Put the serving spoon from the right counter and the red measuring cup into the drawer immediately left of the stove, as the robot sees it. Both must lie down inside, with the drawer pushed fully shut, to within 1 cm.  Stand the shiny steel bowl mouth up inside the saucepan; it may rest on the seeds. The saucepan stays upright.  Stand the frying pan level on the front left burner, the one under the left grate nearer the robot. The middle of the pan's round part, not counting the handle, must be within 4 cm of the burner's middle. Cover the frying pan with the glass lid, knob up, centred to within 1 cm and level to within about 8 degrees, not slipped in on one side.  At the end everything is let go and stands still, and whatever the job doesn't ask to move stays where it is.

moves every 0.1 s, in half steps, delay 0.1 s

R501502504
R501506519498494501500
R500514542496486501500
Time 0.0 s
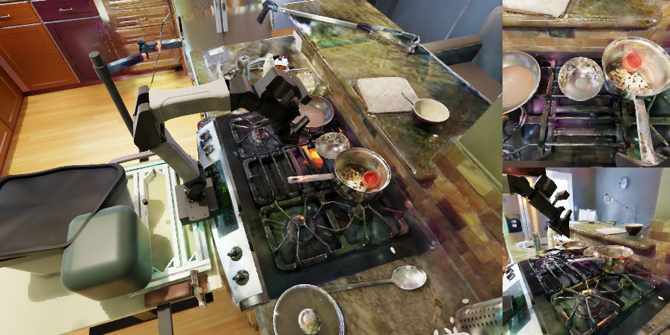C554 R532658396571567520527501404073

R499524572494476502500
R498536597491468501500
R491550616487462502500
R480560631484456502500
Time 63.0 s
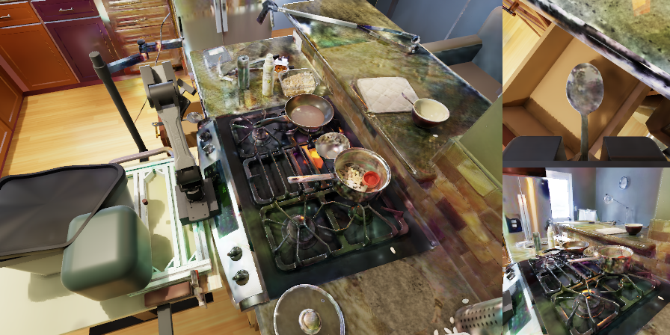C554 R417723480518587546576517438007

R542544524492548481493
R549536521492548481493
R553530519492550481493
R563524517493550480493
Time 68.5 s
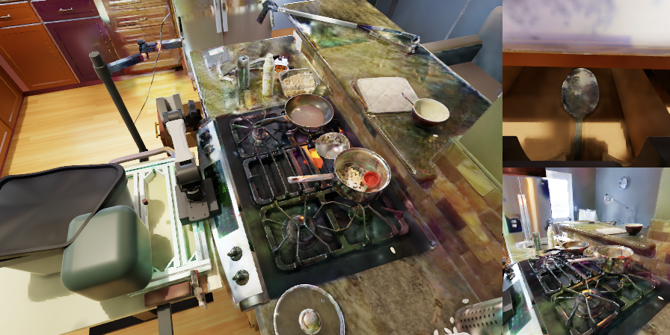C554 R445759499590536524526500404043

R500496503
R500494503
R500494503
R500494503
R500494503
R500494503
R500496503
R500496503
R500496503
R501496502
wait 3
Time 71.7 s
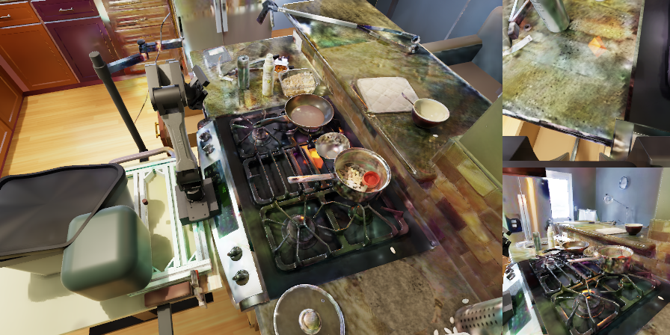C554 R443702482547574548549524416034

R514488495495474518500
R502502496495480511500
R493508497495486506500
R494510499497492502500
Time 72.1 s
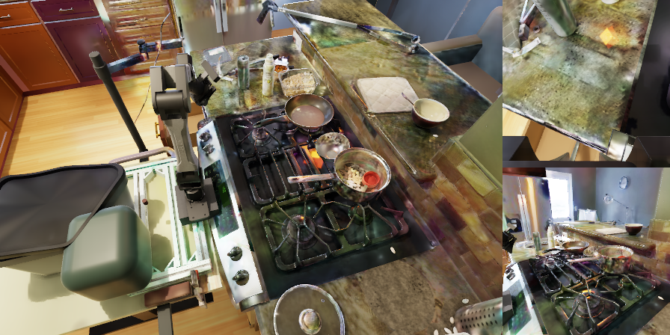C554 R448697481536577552555528421034

R496508501
R498508501
R498508501
R501506502
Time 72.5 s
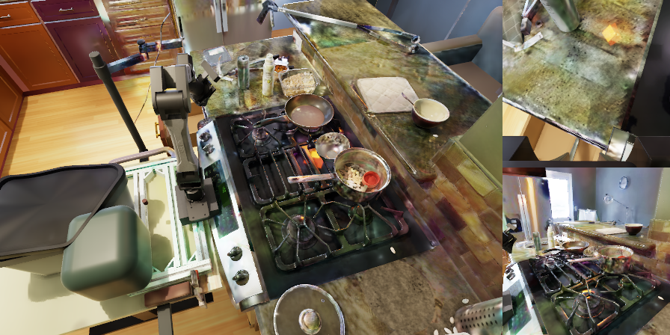C554 R447697481534578553557528422034

R501506502
R501506502
R501506502
R502506499
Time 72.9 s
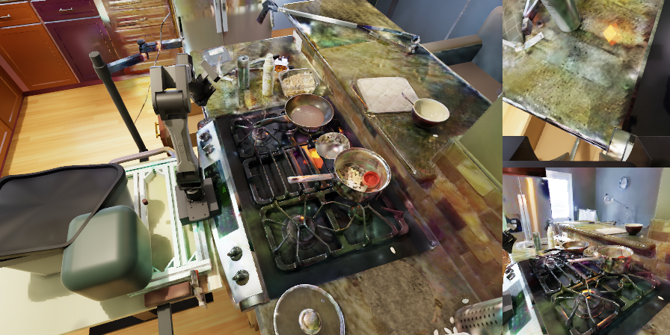C554 R447697481533578553557528423034

R502506499
R502506499
R502506499
R500506500
R500506500
R500506500
R502504499
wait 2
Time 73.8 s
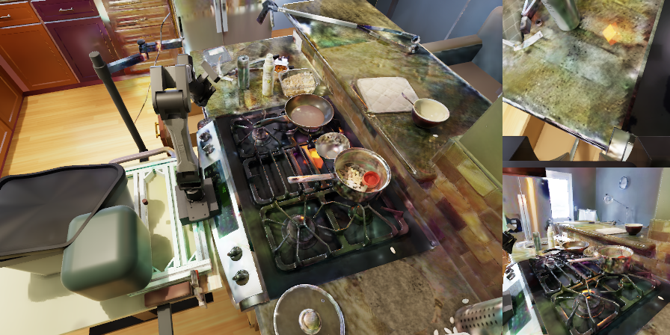C554 R447698481534578553557528423034

hold
R506498501
R522496507500502500500
R548490513500506500500
R584482522499510498500
R614468530499512498500
R640456531500514497500
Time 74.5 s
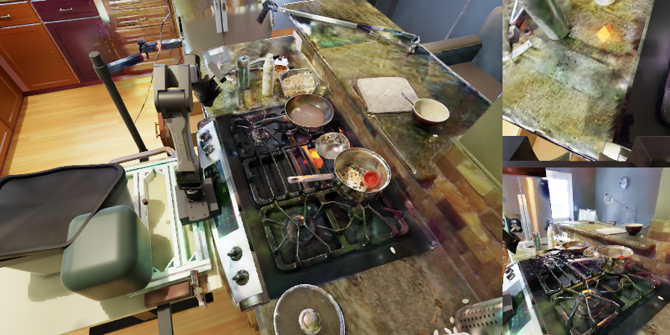C554 R456698482536579550553527419034

R661450521499514496500
R682452501497514495500
R701454480494516495500
R717454457491516494500
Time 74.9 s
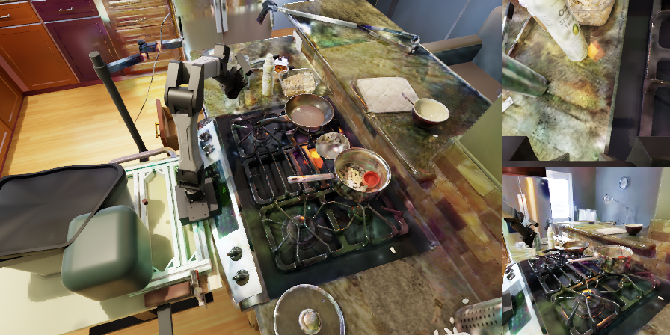C554 R485691486545577546542527413034

R726452431491516494500
R729450404491516494500
R725450378490516493500
R715452353488514494500
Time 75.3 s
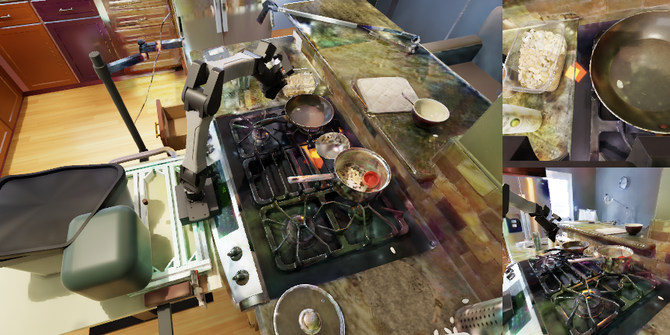C554 R526683474555575537528525407034

R700454332488514494500
R680454311487512495500
R657458299487512495500
R633460293487512495500
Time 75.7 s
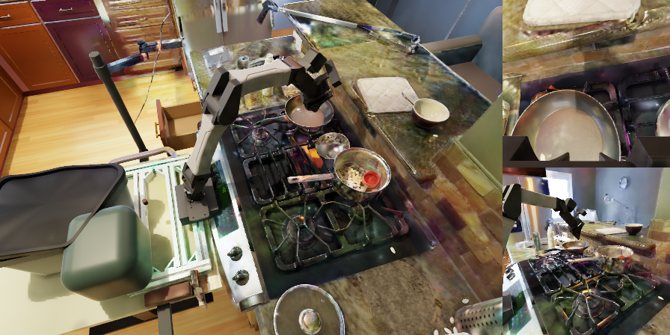C554 R564675444564573524513521403034

R607464295487510495500
R582468305488508496500
R561472320486506498500
R543474342489504498500
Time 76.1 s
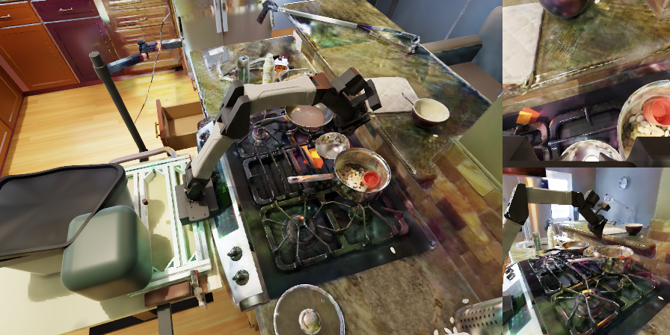C554 R584669407570570512501515401034

R526480371490502500500
R513484408493500500500
R503490449494496502500
R497496485497494502500
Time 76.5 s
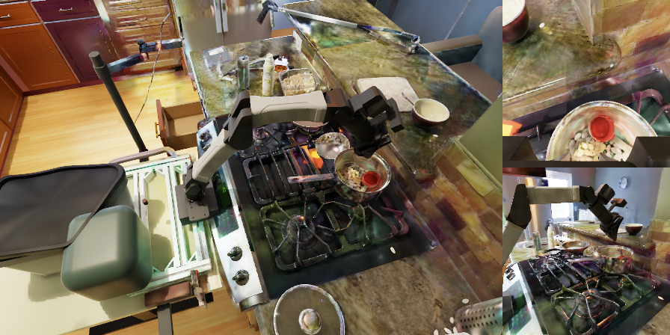C554 R591666383572569504495510401034

R495498503500494503500
R496498508500494503500
R495498506
R496498505
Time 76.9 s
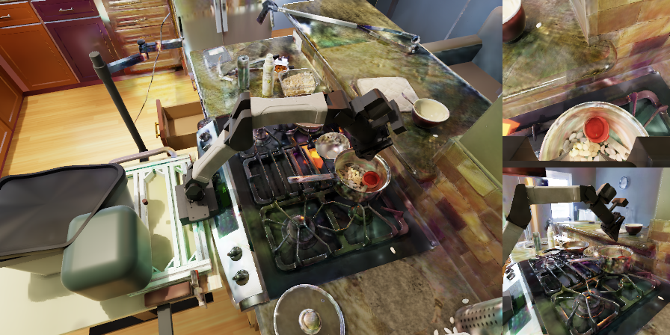C554 R591666382572569504496509401034

R496496505
R498496504
R498496504
R498498504
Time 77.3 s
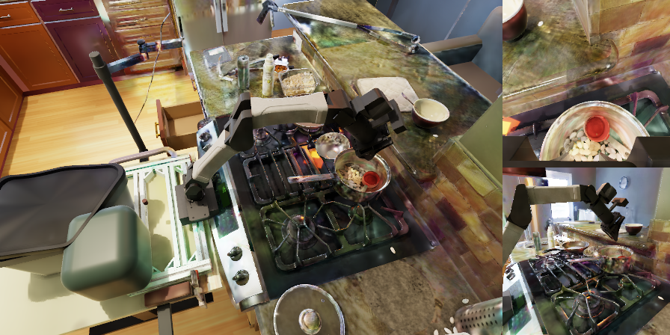C554 R590665382572570505498509400034

hold
hold
hold
hold
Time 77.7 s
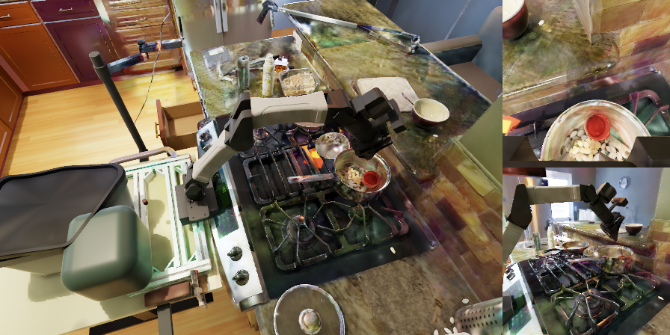C554 R590665382571570505498509400034

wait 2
R510516500506500498500
R520534501510498497500
R534558500518498497500
R544580500520498498500
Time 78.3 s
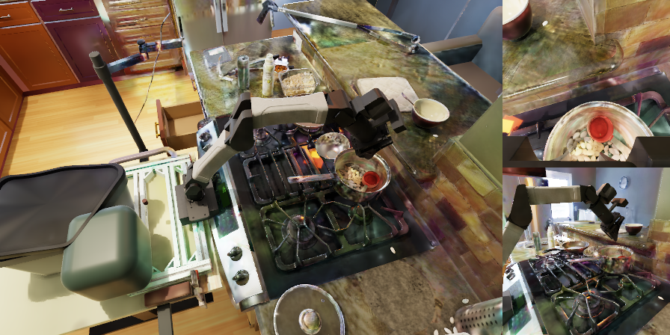C554 R591667384572569508500511401034

R542574497519500499500
R541572496518502497500
R542558500517502493500
R536536502515502490500
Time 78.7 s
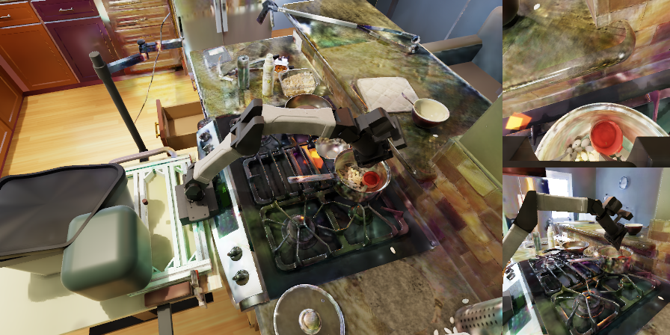C554 R596679384570570514501519402034

R534534500513504491500
R529536496511504492500
R525530494508504494500
R519536492508504497500
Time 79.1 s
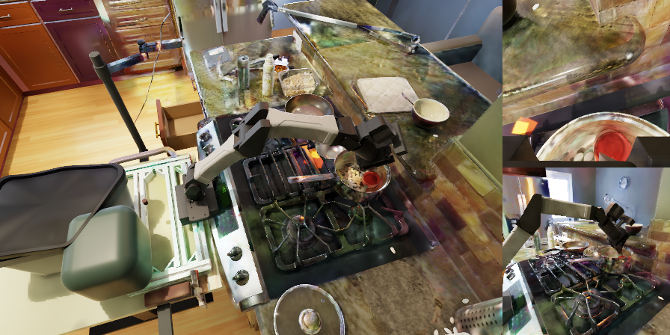C554 R600684386572567518503523403034

R516534491506504498500
R513528491506504498500
R512526489506504498500
R510528490506506498500
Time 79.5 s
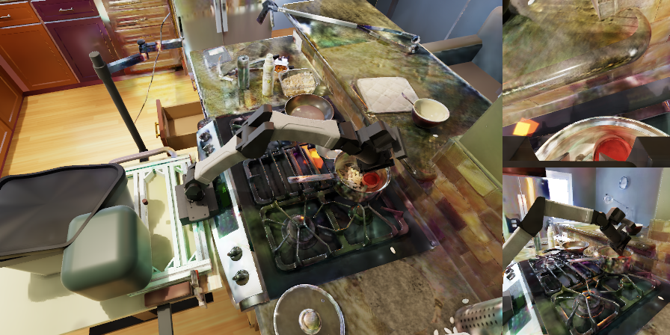C554 R602688386572567519503525403034

R509530489504506499500
R507530490504506499500
R506530491503504500500
R505528489503504500500
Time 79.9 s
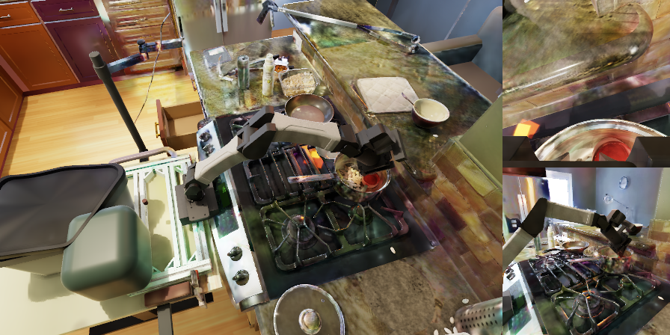C554 R603690386573566520503525403034

R505522489
R502520489503504500500
R502516489
R502516489503504500500
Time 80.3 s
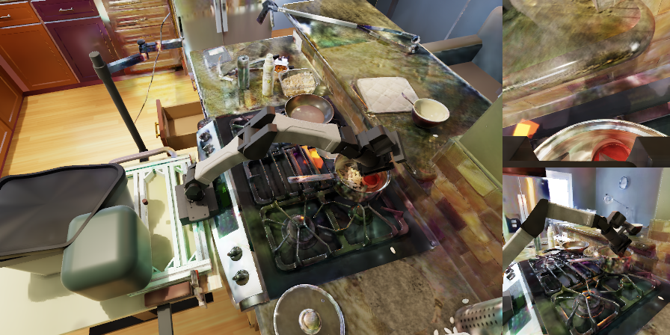C554 R603692386572566520503525403034

R502516489503504500500
R500516490
R500514490
R501510494
R502500499
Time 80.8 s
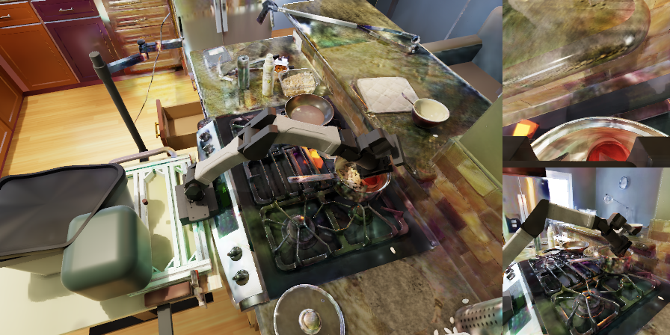C554 R603694385572566519502526403034

R503496500
R501496502
hold
hold
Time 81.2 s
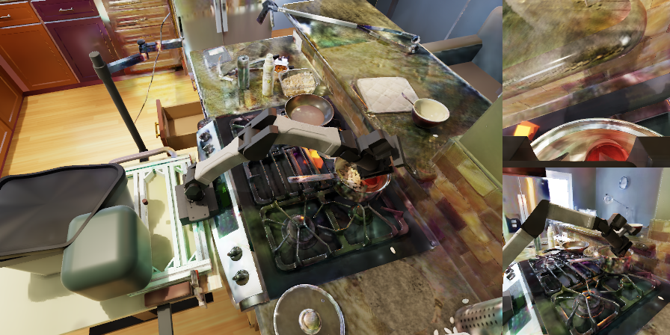C554 R603694384573566519501527404034

hold
R498498501500500500465
R498498501500500500465
R498498501500500500479
R497498500500500500495
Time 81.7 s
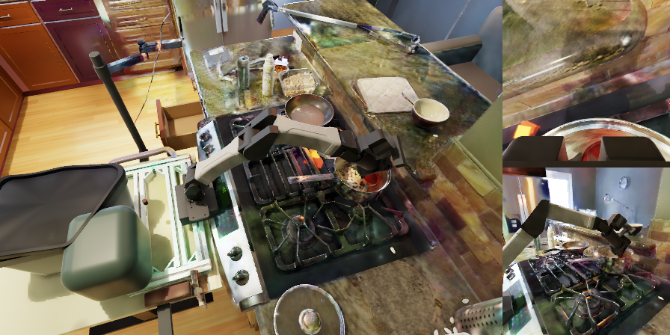C554 R603694385573566519501527404005

R497498500500500500495
R498498501500500500495
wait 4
R497488500
R496480501
R494468499
R493458500
R488430501
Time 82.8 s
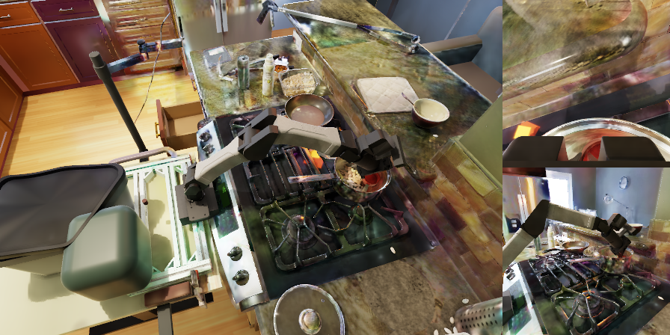C554 R603694385573566519501527404005

R487404502
R481370501498500497495
R476348500495500493495
R463346499493500493495
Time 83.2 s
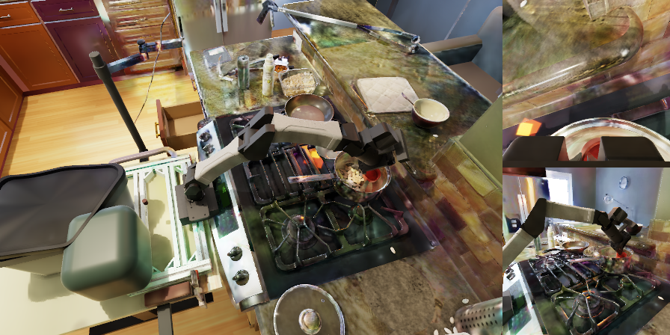C554 R602686385571568519501527404005

R452350497490500493495
R446370496488500494495
R447390498485498493495
R457418498487498495495
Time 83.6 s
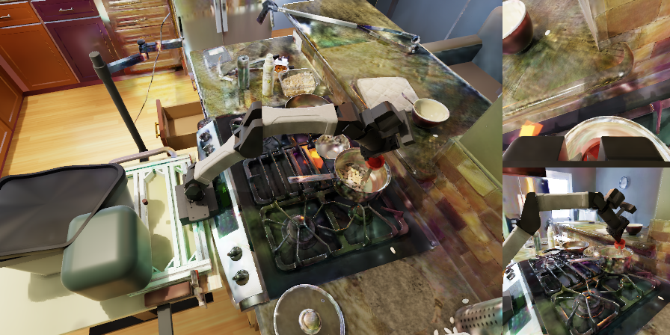C554 R597668384573566518501525403005

R469438498488498496495
R480454497489498495495
R488460496491498494495
R490460497493500493495
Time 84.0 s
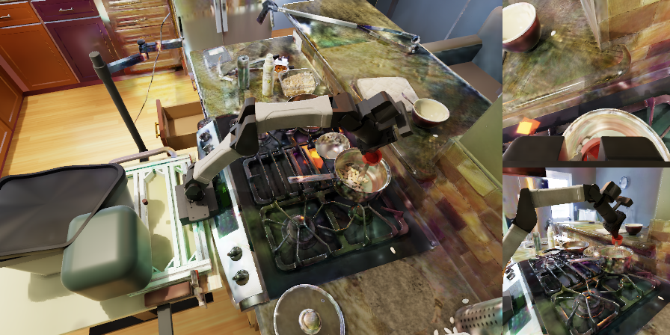C554 R593664384572568516501522403005

R492460499494500492495
R493458500494500492495
R493460500494498492495
R494460499495498493495
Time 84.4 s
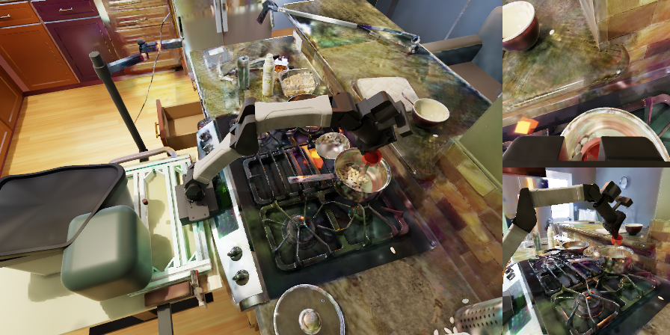C554 R593664384572568515501521402005

R497466500497498492495
R500476497
R502492499
R503506500
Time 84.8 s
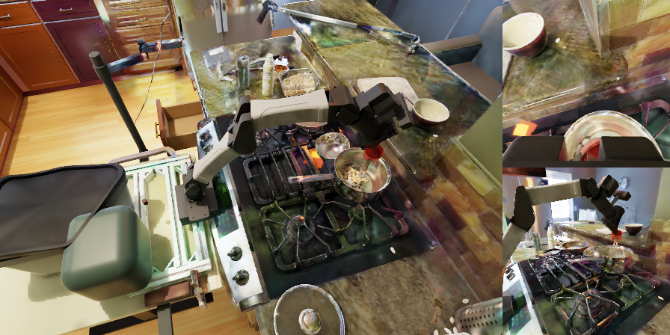C554 R592658384574565515503519402005

R504512499
R504512499
R504512499
R504512499
R504512499
R503512500
R503512500
R503508500
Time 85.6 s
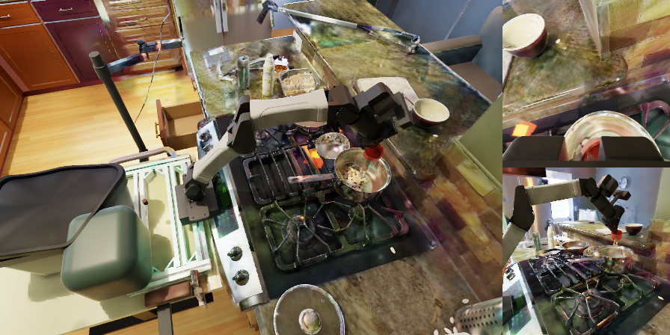C554 R592658384574565515503519402005

R503502500
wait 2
R501502509
R498508536501492502495
R491514577500482503495
R478524628500470503495
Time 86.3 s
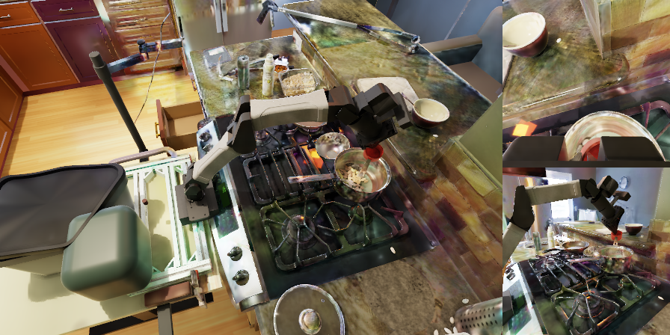C554 R592659386574565516504519402005

R460534675499460506495
R435540710499450506495
R410522730501442502495
R384510741502434496495
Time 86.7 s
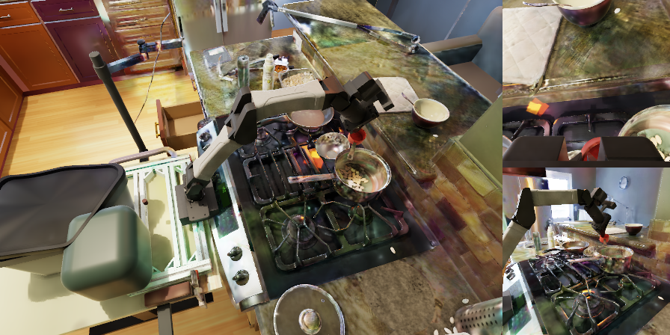C554 R586669414564570530524518405005

R353500746505428494495
R321498746507424493495
R373484663509446491495
R352492654509444491495
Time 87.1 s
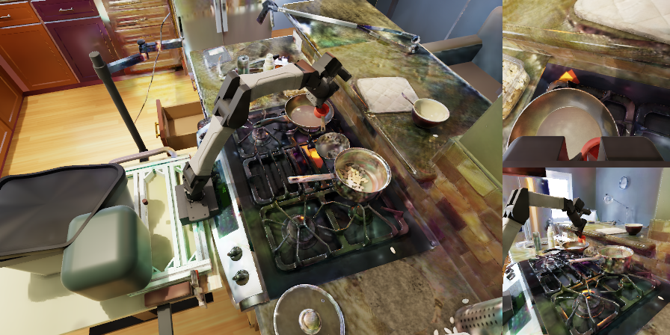C554 R560677455546573551558519421005

R321504649507440493495
R262520656504428495495
R310504622507442495495
R290504612509438499495
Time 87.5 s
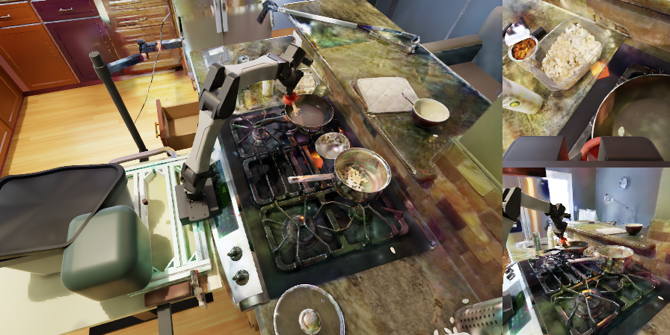C554 R530684480526574562581519444005

R280506584510438497495
R245516562508432497495
R206522548507422500495
R292502532510442500495
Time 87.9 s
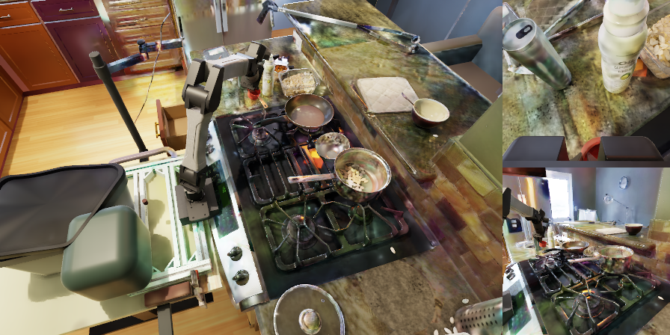C554 R491692493502575567595520475005

R315500508511448502495
R334500490513452501495
R310508470510446500495
R291512457508440501495
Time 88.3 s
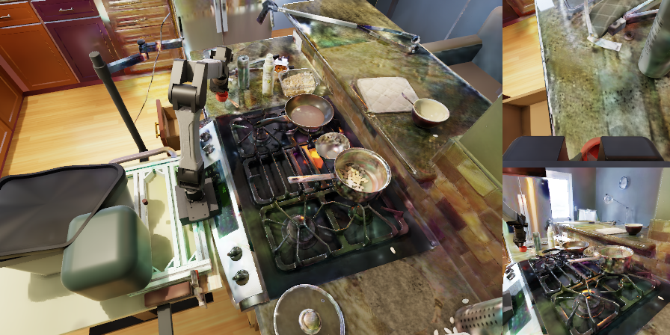C554 R457698494480574564598521505005

R312508452508444504495
R364500454508456504495
R410492466510470503495
R447484481511482502495
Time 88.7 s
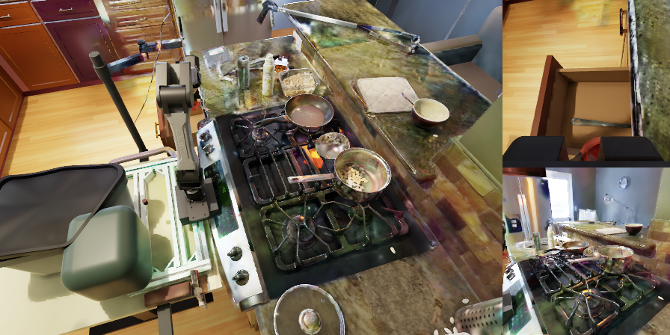C554 R426703485461575554591523534005

R473478492510490503495
R487476499508494501495
R494476502507496503495
R496478501507496503495
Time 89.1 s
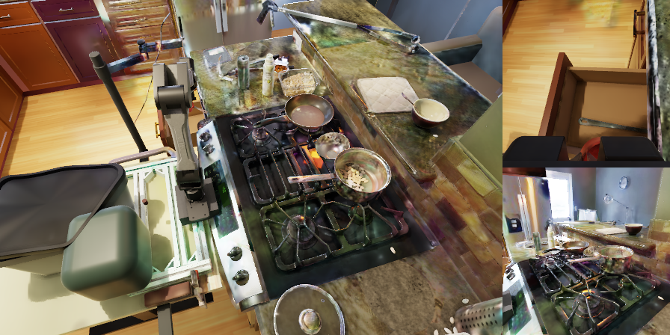C554 R423704484459574553590522539005

R496478498504498502495
R496478498504498502495
R496480498
R496488498
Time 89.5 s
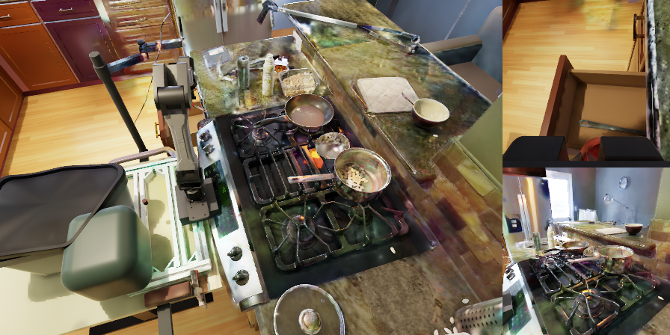C554 R422702484458573555589522539005

R498498497
R499504496
R499504496
R499504496
R499504496
R500504497
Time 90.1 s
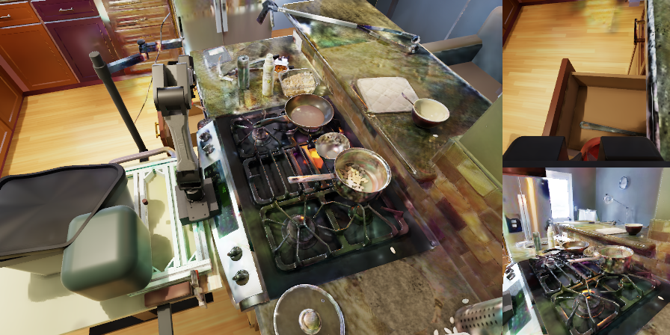C554 R422701484457572555589522540005

R500504497
hold
hold
hold
